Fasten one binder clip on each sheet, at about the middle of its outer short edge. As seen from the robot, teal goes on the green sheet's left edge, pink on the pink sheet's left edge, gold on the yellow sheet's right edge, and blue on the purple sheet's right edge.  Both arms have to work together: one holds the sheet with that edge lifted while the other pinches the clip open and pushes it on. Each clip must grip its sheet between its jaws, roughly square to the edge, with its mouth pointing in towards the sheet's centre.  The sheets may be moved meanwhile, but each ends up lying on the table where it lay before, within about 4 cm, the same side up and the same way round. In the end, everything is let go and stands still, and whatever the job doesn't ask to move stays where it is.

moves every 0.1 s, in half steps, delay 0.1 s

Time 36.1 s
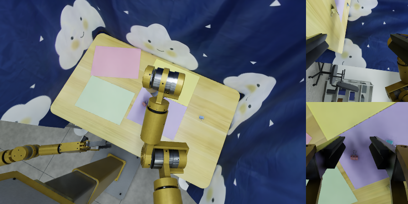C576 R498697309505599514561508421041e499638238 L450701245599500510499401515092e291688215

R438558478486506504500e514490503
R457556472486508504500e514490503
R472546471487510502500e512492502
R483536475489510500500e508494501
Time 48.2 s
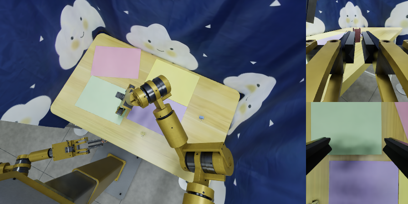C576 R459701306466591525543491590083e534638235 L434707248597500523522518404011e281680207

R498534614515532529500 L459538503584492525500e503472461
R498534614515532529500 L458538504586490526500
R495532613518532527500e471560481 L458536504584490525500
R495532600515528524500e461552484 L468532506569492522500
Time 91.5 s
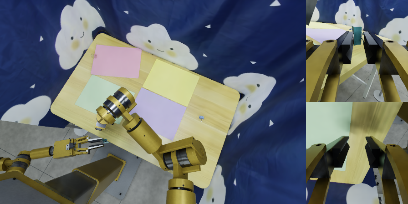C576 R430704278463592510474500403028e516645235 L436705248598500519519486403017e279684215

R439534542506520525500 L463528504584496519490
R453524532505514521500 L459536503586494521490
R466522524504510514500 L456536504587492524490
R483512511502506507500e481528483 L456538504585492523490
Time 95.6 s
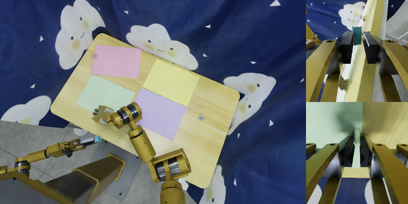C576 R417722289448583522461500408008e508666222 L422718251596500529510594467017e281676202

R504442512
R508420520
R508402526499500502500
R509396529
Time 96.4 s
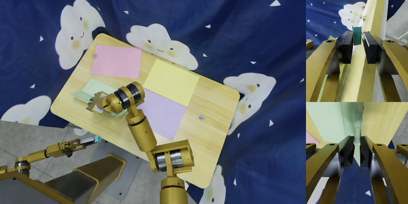C576 R421689297448583521461499408008e507647234 L422718251596500529510594467017e281676202

R520400545512498496500
R523402544512498496500
R532404537515492495500
R542410532515484495500
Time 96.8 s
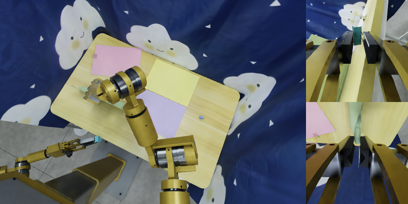C576 R426667306450582527464509407008e508632240 L422718251596500529510594467017e281676202

R553434518514476496500
R558454503511470498500
R569478490511464498500
R575492480513460498500
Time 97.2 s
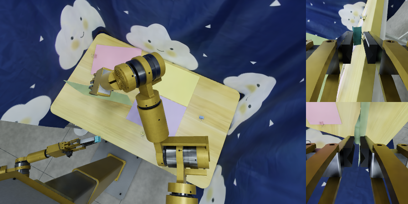C576 R435658307447581524484518403008e513624241 L422718251596500529510594467017e281676202

R578504476511460500500
R576506478510460501500
R565516478508466501500
R557528477506472500500
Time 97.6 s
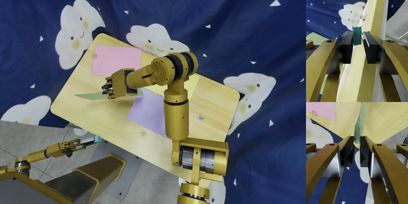C576 R451658301441580512518528406008e525625241 L422718251596500529510594467017e281676202

R543542475502480501500
R533550473496488501500
R523546464488494498500
R520536456485498495500
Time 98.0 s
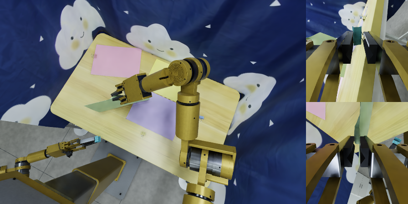C576 R458667294440580503529525408008e530629239 L422718251596500529510594467017e281676202

R520524441481500493500
R522518431475500493500
R523514428475500493500
R523512423477500492500
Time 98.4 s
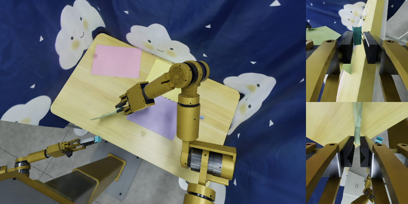C576 R462671280444582489530507405008e532632238 L422718251596500529510594467017e281676202

R525520424479500493500
R525526424481500493500
R520536437485500495500
R515544452488500498500
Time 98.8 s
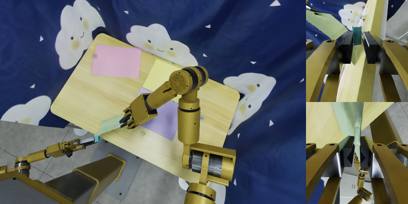C576 R467675267447582479530494405008e534636237 L422718251596500529510594467017e281676202

R509550474492500499500
R506552489e520524486
R501538496e517512489
R504526499
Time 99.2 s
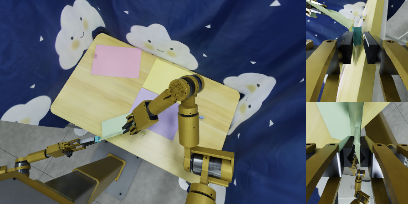C576 R468684262448581475530489405008e537643234 L422718251596500529510594467017e281676202

R502512501
hold
hold
hold
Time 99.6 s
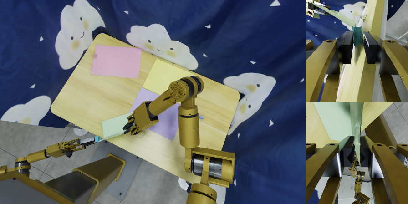C576 R468686261448581475530489405008e538644233 L422718251596500529510594467017e281676202

L497498508502498501490
L495496515
L498498516502498501490
L505498517
L511500512
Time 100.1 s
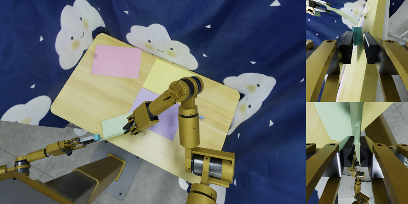C576 R468686261448581475530489405008e538644233 L422718253596500530510594468017e281676202

L516498508
L511500504
L504500501e497506509
Le495504509
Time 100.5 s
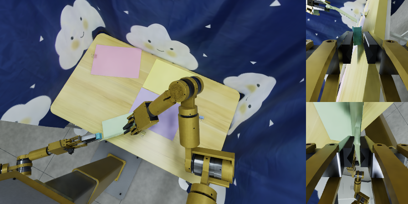C576 R468686262448582475530489405008e538644233 L424718255595500530510595469017e282677203

hold
hold
hold
hold
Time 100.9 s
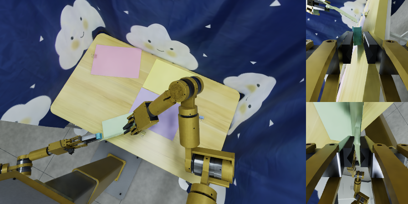C576 R468686262448582475530489405008e538644233 L424718255595500530510594469017e282678204

hold
L504500501502498501490
L508500503
L513500505502500501490
L517500506
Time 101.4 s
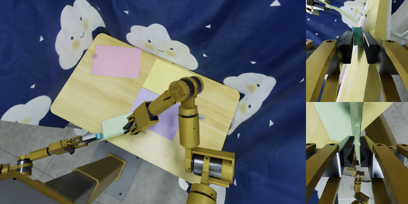C576 R468686262448582475530489405008e538644233 L425718255595500530509595470017e283678204

L523500508
L525498509e511516517
L521498507e507516517
L518496504
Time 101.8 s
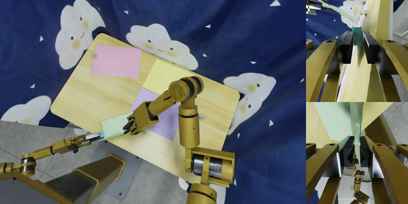C576 R468686262448582475530489405009e538644233 L429718257595500531509595470017e285680205

L509500503
hold
hold
hold
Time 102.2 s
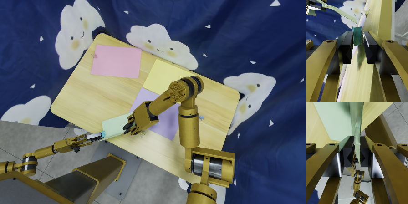C576 R468686262448582475530489405009e538644233 L431718257595500530509595470017e286681206

L502506494
L504512489
L503508492
L501504498
L498502499500500500514
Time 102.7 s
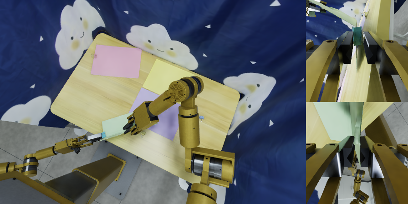C576 R468686262448582475530489405009e538644233 L431718256595499530510595471017e287681206

L500500500
L500498500500500500505
L498498499e490504511
L498500499e487504512
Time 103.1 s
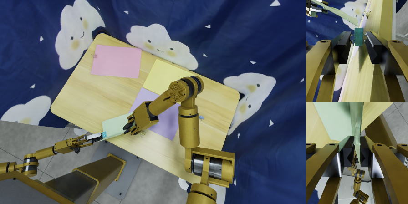C576 R468686262448582475530489405009e538644233 L431717256595499531511595471024e287682206

L498498499
L499496502500500500507
L499496502500500500507
L500496500500500500509
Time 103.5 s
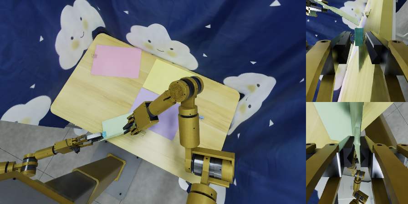C576 R468686262448582475530489405009e538644233 L431717257595499531510595471027e285682208

L500496500500500500506
hold
hold
L500500500500500500505
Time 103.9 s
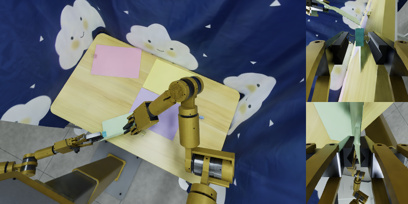C576 R468686262448582475530489405009e538644233 L431716257595499531510595471033e285682208

L499500502500500500505
L490498499e484500509
L483498494e477496511
L472500488
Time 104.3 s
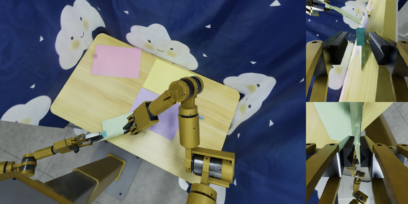C576 R468686262448582475530489405009e538644233 L429716257595499531511595471037e283681208

L464500487
L468502489
L475502491
L487502495
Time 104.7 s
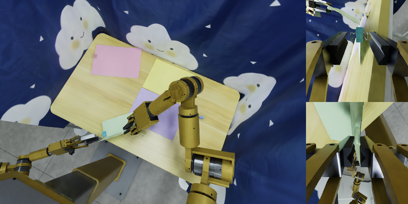C576 R468686262448582475530489405009e538644233 L424716254595499530510595471037e279680208

L496500499
hold
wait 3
R498490506
R496480511502500501500
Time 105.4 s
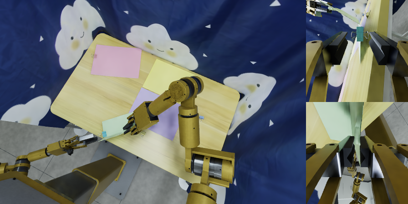C576 R468686262448582475530490405009e537642234 L423716254595499531510595471037e278679208

R490460528508500501500
R485446542510500501500
R480440557513500505500
R478442569515500505500
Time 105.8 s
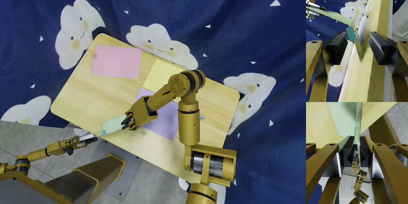C576 R466677270447582480530496405009e535635236 L423716254595499531510595471037e278679208

R479450567515500505500
R478456564515500505500
R482458553513502505500
R484454541511502504500
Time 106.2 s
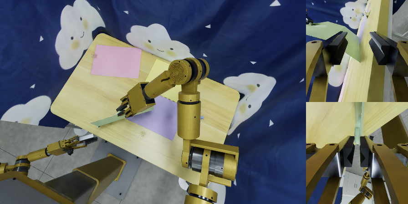C576 R462669282444582488530506405009e532627239 L423716254595499531510595471037e278679208

R484452539510506501500 L505496498482502496500
R482450540508512501500 L512490496467504493500
R474460550506518502500 L523478493442504484500
R471474560506522502500 L533472490421506479500
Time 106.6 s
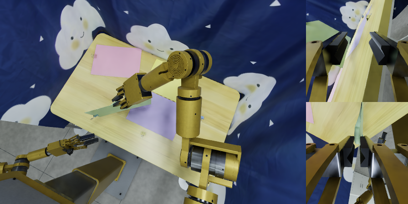C576 R459660291443582497523513404009e529620241 L425715254596501529514587452037e277680210

R463488570508528501500 L538468488413508476500
R457496580508532501500 L537466490411508475500
R452500589510534501500 L537466490411506475500
R448500594511538500500 L537466490412506478500
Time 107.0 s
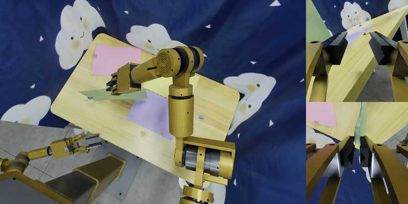C576 R451658308443581515500519402009e524619241 L432709251597501524522535409037e277683216

R451504587511536498500 L535472491412506480500
R451502578513532498500 L532478494413504482500
R457510563510526497500 L525484494422504486500
R461518550507522498500 L522486497433502487500
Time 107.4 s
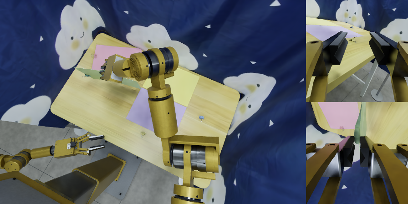C576 R441659328452579539472528408008e515620242 L439705249598502518517462409037e281686218

R469532534503516499500 L525488496426502489500
R474544519498512499500 L527488495414504487500
R475544491490508503500 L527484501410502485500e530504487
R475540468487502506500 L526488498414502487500
